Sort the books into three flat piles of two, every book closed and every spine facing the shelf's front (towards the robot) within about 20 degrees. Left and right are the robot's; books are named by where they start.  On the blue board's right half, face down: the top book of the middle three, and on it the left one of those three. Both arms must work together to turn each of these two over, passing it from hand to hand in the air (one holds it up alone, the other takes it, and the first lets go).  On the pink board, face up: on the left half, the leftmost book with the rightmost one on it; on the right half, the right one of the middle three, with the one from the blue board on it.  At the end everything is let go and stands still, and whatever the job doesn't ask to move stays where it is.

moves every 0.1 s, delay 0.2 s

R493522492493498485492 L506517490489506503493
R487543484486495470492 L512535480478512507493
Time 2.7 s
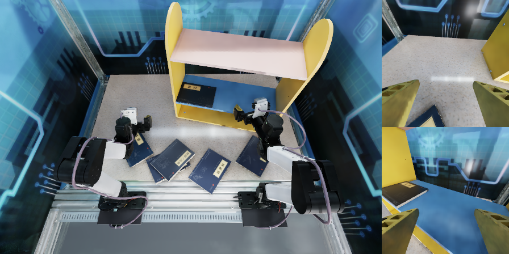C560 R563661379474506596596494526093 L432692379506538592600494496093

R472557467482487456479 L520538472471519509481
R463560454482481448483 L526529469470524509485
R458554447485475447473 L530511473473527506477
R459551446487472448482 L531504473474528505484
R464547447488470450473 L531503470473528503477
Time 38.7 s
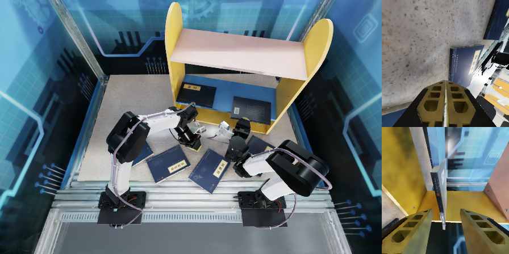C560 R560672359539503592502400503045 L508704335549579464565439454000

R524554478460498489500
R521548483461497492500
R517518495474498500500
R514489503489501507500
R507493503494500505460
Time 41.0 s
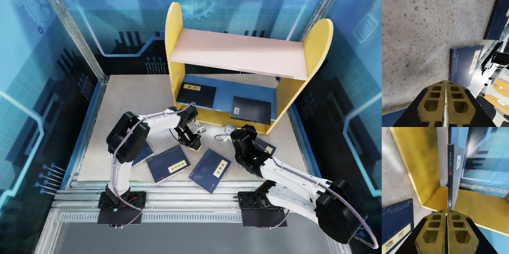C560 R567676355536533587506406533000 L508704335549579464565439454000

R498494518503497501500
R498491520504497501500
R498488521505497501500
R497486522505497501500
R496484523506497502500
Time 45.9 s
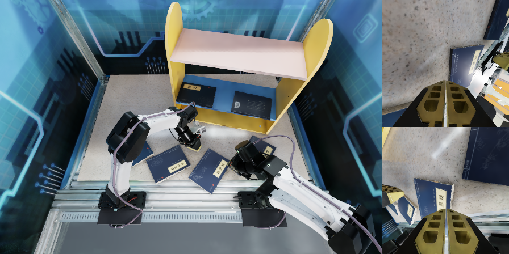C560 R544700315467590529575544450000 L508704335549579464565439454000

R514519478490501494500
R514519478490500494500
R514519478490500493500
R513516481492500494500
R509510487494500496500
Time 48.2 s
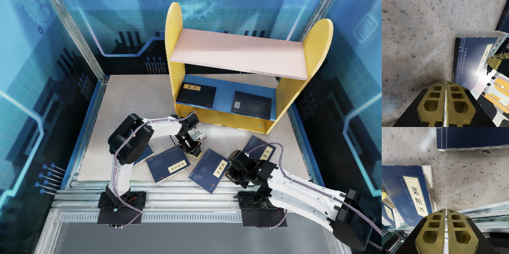C560 R543711306471594517577534446000 L508711329548579462564439454000

R494506512505502501500 L507504500
R495504511505501501500 L505504500
R498504509504501500500 L504503500
R500504507503501499500 L502503500
R501504506503501498500 L502504499
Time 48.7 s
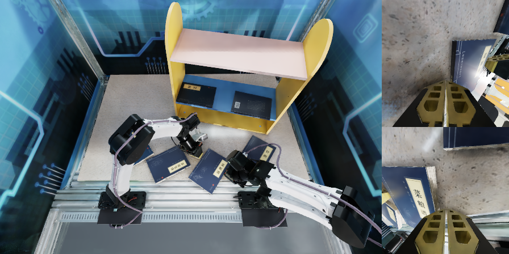C560 R541712308469593519576536446000 L510711329549579463563438453000

R501504505503501498500 L502504499
R501504505503501498500 L502503499
R502504504 L501503499
R503504503 L500504500
R503504502 L499503500
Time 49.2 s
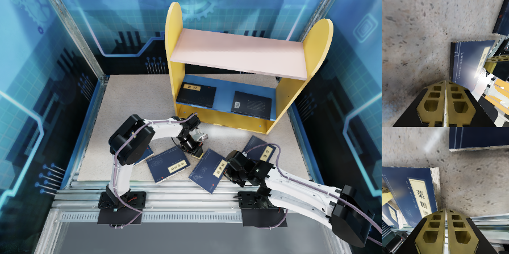C560 R540712308469593521576538447000 L511711329550578463563438454000

R504504501 L499503500
R504504500 L499503500
R504503499 L499503500
R504503499 L499503500
R501500500500500500500 L499503500
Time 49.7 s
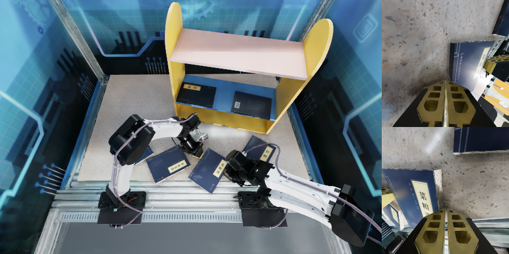C560 R540712309468592523575539447000 L511711329550578464564438454000

R497497502501500502500 L499503500
R495497503 L500501499500500500500
R494497504502500503500 L502499499499500499500
R493497505502500503500 L504498497499501498500
R493497505502500504500 L505497497498501497500
R494497504502500503500 L506496496498501496500
R494497504502500503500 L508495495497501495500
R494497504502500503500 L507495495497501495500
R494497504502500503500 L507495495497502495500
R494497504502500503500 L507495495498502495500
R494497504502500503500 L507495495498502495500
R494497504502500503500 L507495495498502495500
R494497504502500503500 L507495495497502495500
R494497504502500503500 L507495495498502495500
R494497504502500503500 L507495495498502495500
R494497504502500503500 L507495495498502495500
R494497504502500503500 L507495495498501495500
R494497504502500503500 L507495495498501495500
R494497504502500503500 L507495495498502496500
R494497504502500503500 L507495495498502496500
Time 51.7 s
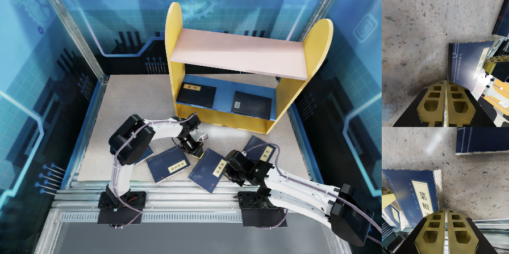C560 R540712310468592523575539447000 L511711329551578463564437455000

R494497504502500503500 L507495496498502496500
R494497504502500503500 L510489491496502495500
R494497504502500503500 L513482487494503494500
R494497504502500503500 L514480488494503493500
R494497504502500503500 L514478488494503493500
R494497504502500503500 L514474487494503493500
R494497504502500503500 L515471486493503493500
R494497504502500503500 L515468486493503492500
R494497504502500503500 L517464487493503491500
R494497504502500503500 L518462487493504489500
R494497504502500503500 L518459486492504488500
R494497504502500503500 L518458486492504488500
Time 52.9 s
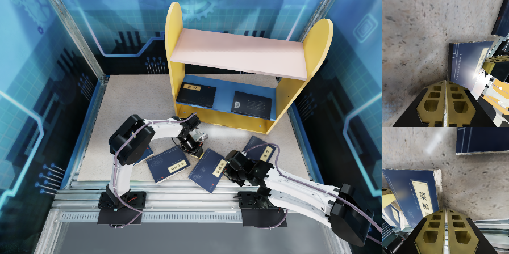C560 R540712310468592523575539447000 L511711329551578463564437455000

R494497504502500503500 L519456486492503487500
R494497504502500503500 L519454485491503486500
R494497504502500503500 L519452485491503485500
R494497504502500503500 L520450485491504485500
R494497504502500503500 L520448485491504484500
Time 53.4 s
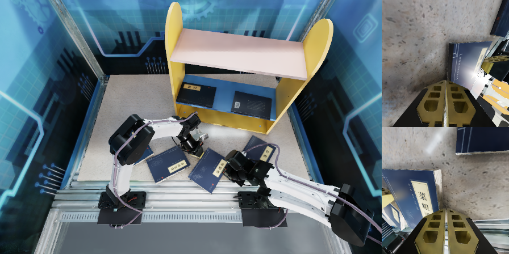C560 R540712310468592523575539447000 L511710329550578463564437456000

R494497504502500503500 L521447485490504483514
R494497504502500503500 L521446484490504482506
R494497504502500503500 L522444484490504480505
R494497504502500503500 L525444482490505479500
R494497504502500503500 L524444483490504478506
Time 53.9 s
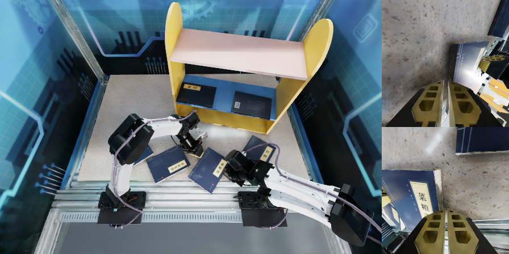C560 R540712310468592523575539447000 L511708328552576460564435459003

R494497504502500503500 L523444483490504478506
R494497504502500503500 L524444482489504477507
R494497504502500503500 L524444481489505477505
R494497504502499503500 L525445480489505476507
R494497504502499503500 L525446480489505476505
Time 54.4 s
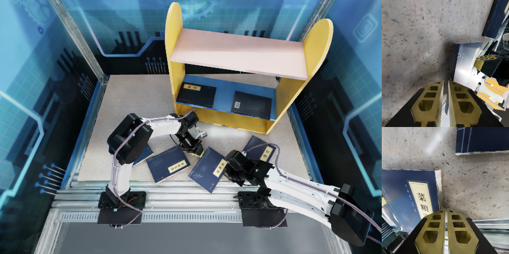C560 R540712310468592523575539447000 L511707329555573459562431462010

R494497504502499503500 L527446479489505475507
R494497504502499503500 L528446479489506474506
R493497504502499503500 L529447479489506473508
R493497504502499503500 L530448478489506472505
R493497504502499504500 L530451478489507472507
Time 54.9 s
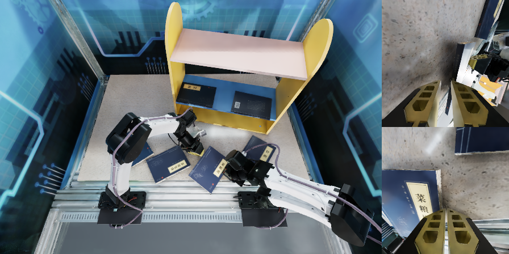C560 R540712310468592523575539446000 L511704329560567456558426467019

R493497504502499504500 L530453478490507472506
R492497504503499504500 L529457478491507473508
R492497505503499504500 L526464479492507476505
R491497505503499504500 L522471481493506481507
R491497505503498504500 L517479483494505485505
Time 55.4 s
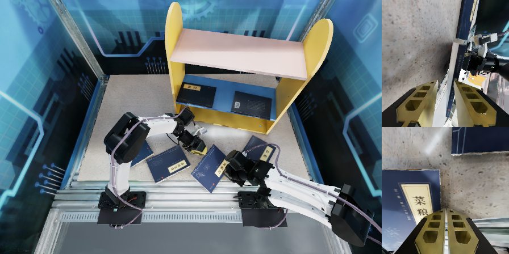C560 R540712309469592523575538446000 L516696328573547451540412476030

R492498505503498504500 L512486486495503490506
R492498504502498504500 L507492491495501493500
R493498503502498503500 L504496494495500497506
R494499503502498503500 L501499495495500499500
R495499502501498502500 L499498496495499501505
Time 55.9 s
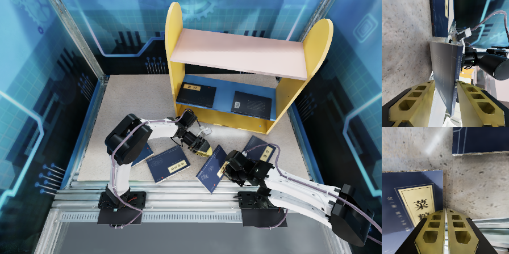C560 R540712310469592523574539446000 L521690323578529444522404481039

R496500501 L496498498496499503500
R497500501 L496497500497498503508
R498500500500498501500 L496495501498498503507
L496495502498498503509
L496494504499498502505
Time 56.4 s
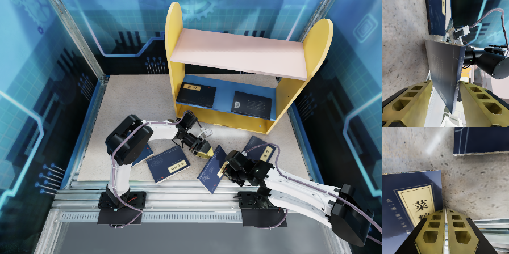C560 R540712310468592524574540446000 L521690321577527443521404484050

L497493505
L497493505
L497493505
L497493505
L498493504
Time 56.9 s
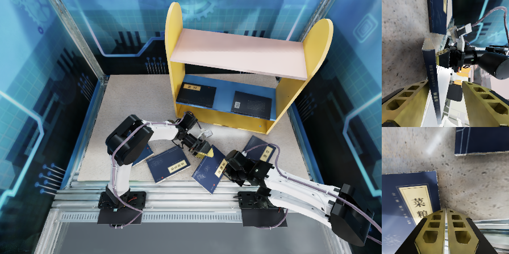C560 R540712310468592524574540446000 L521691321577527443522404484055

L499492504
L500492505
L501492505503499499500
L501492505503499499500
R499501498 L502493505503499498500
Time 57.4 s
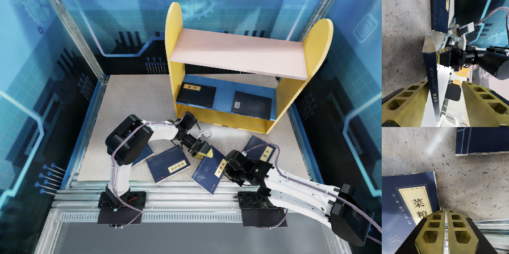C560 R539712310468592524574540446000 L520691320577528442525404487055

R499501498 L501496504503499499500
R499501498 L501499503
R500501498 L501501502
R500501498
R500501498
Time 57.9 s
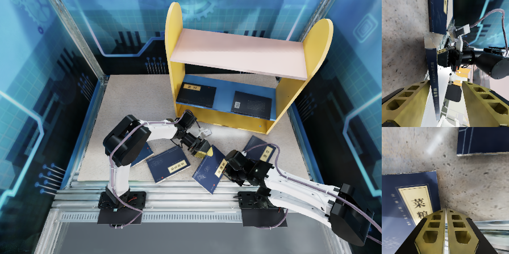C560 R539712310468592524575540447000 L520689322577528443524404485055

R499500498
R498500498 L503505499503500502494
R498501499 L506511497505500505494
R497500500 L508515495506501507490
R496500501 L509518494507501508493
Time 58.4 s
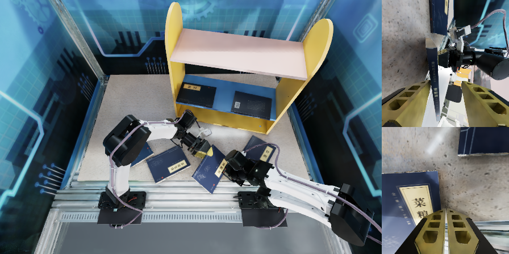C560 R539712310468592524575540448000 L520690322578531445526405484050

R497501500 L509521490506501510489
R497501500 L507525488505501512492
L505523489504501510495
L503519491502501508500
R503497497 L500516492499501507475
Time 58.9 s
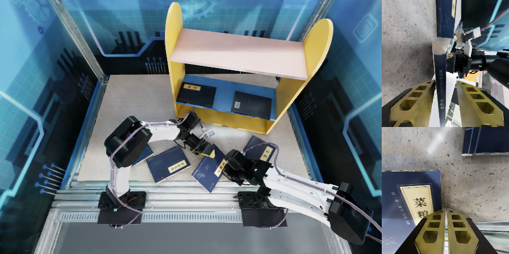C560 R539712311468592524575540448000 L524694322575542449533409474036

R506493494 L500514492498501505475
R510487491 L500512492497501504476
R513481489 L501507490496503501486
R512474490 L501494488494504499491
R512469491 L499485491495504499491
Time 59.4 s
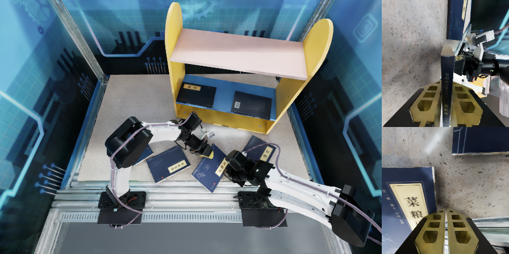C560 R541711309469592523576539448000 L523697322573549453540413471010

R507473494 L495471497496502500491
R503478498 L491460500497502500491
R501485499 L493460518496496490491
R498486501 L495464537494490480491
R477462533519512512514 L481482555493480481491
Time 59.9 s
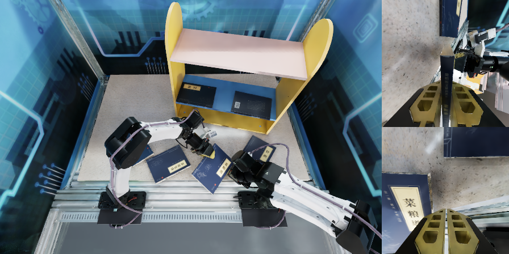C560 R545707306470593522576537447000 L524689322573546449537411473010

R458438564537523522508 L469499563494474485491
R443423573546526529511 L456501559498465493491
R438414572549528534500 L450493556504459498491
R443416560544526534512 L448481543511453503491
R449418550540524533508 L448474537517449506491
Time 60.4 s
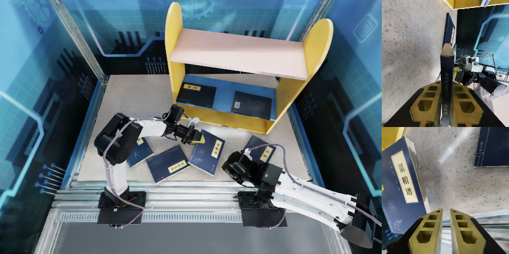C560 R535698316463581546567558453011 L512691341590534471533406493010

R456421541536524533513 L449474526521449507491
R460423534533523533509 L449478522522449507491
R465426529529523533513 L451480519523451506491
R469427526527523533508 L453479518525453505491
R472429523525523532512 L457477516526456504491
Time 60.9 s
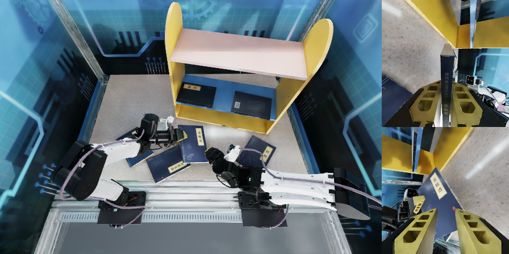C560 R517682329460544581543586475032 L491683344585542531544410498010

R474432520523522531508 L458474517527457502491
R476436518520522530505 L458472519526457500491
R478440517518521530500 L457470520525457497491
R479448515515519527500 L455467520523456493491
R480456514513517524500 L454464519521455488491
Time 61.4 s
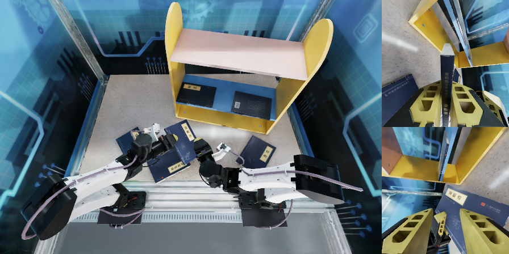C560 R504669336472515595519598491044 L482680342565534568552415493010

R482469510508512517500 L453460519518453480491
R483481506505507511500 L452456518516451473491
R491485503503504508500 L455454520513451464491
R496488501502503506500 L459457520510451457491
R498488500502503506500 L470458521509457456491
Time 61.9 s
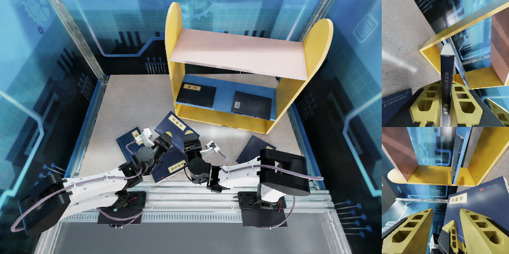C560 R497664340481503598507600498044 L475672345535515592543409499010

R499487500501503506500 L482456521509463455491
R498489500501502505500 L492460518509474464491
R498491499501502504500 L499468513508484475491
R499494499501501503500 L497476506507490482491
R499496499 L494483503506492488491
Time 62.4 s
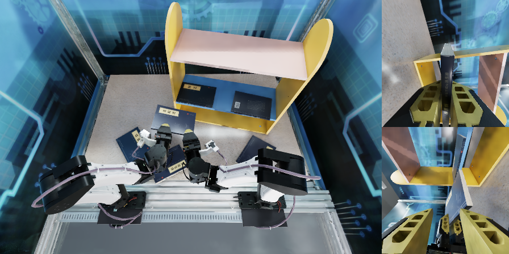C560 R496662341483501599504600499044 L474665353507507600513401506010

R499496499 L489489501504491492491
R499497499 L488492501503491493491
R499498500 L488492501503491494491
L488492501503491494491
L489493501503492495491
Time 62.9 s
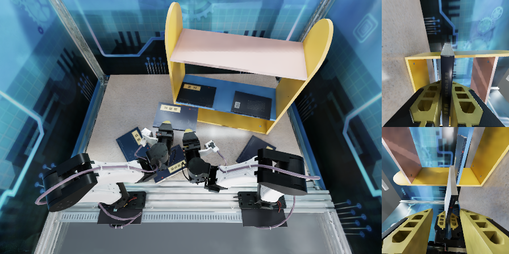C560 R496661340484500599502600500044 L475662353507504600507400503010

L491494501502494496491
L494496501501496498491
L497498500
hold
hold
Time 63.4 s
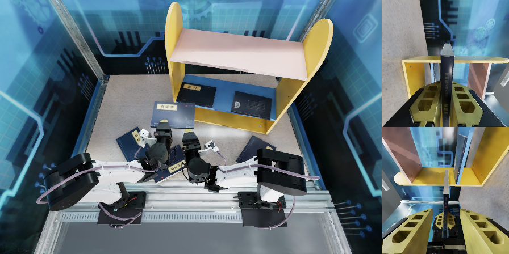C560 R496661340484500599502600500044 L473660354500501600502400501010

hold
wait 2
R492500503499497499500
R485499505499494498500
R484499515499494498500
R485503522499494498500
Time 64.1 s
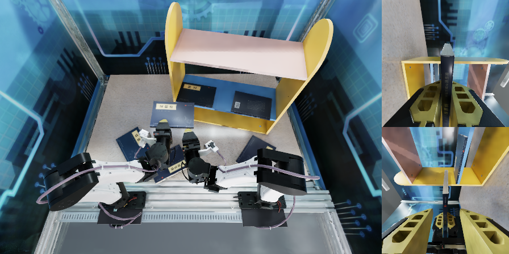C560 R495660341483500599501600500044 L472660354500501600502400501010

R490506527499497497500
R492507526499497497500
R493505520499498498500
R495505516499498498500
R496504510
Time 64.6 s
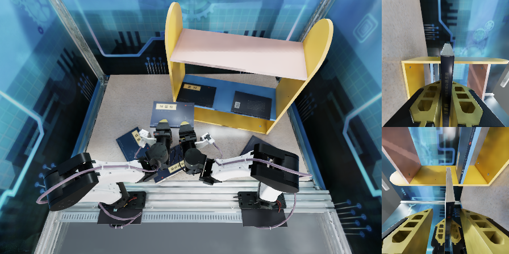C560 R492659349482499598501600501044 L472660354500501600502400501010

R498505505498498498500
R498504503498499498460
R498504502499499498460
R498503502499499499476
R499503502499498498491 L500503500
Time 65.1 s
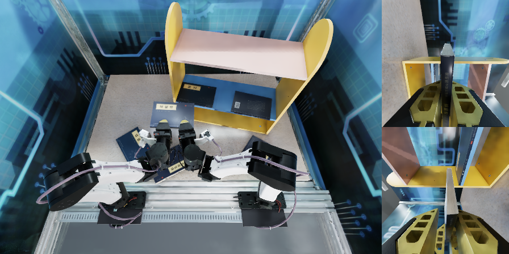C560 R492660352483500599501600500009 L472660354499501600500400501010

R499503502499498498491 L500503500
R499503502499499498491 L500503500
R499503502 L500503500
R499502502 L501503500
R499502502 L501503500
R499502501 L501503500
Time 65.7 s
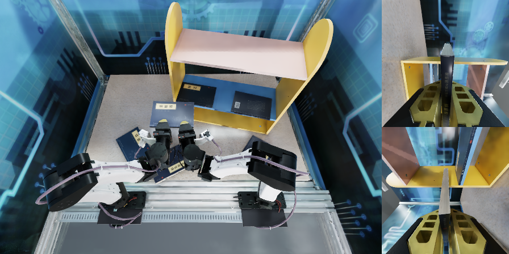C560 R492660352482500598501600500009 L472660354499501600501400501010

L502502500
L502502500
L502502500
L502502500
L502502500
L502502500
L502502499
L502502500
L502502500
L502502499
L502502499
L502502499
L502502500
L502502500500501501536
L502502500500501501536
L500501500500500499526
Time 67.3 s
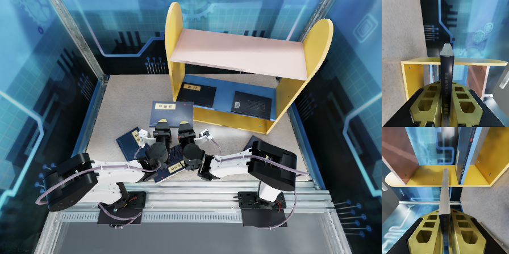C560 R491660352482501598503600499009 L472660354500501600503400501019

R500491498502500508491 L493500501500496496500
R500490498502500510491 L492498501501495494500
R500490498502500510491 L492498501501495494500
R500490498502500509491 L492498501501495495500
R500491498502500509491 L493499501500496495500
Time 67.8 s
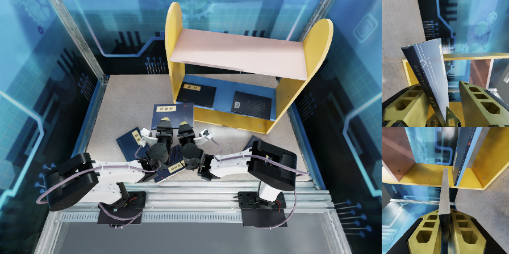C560 R492663353482504598511599498009 L474661354504501600506400501044

R501492499501500508491 L491499487500496497500
R501494500501500507491 L491499473500497498500
R501497500501500504491 L488499462
R501498499 L484496461501497499500
L472499470500495501500
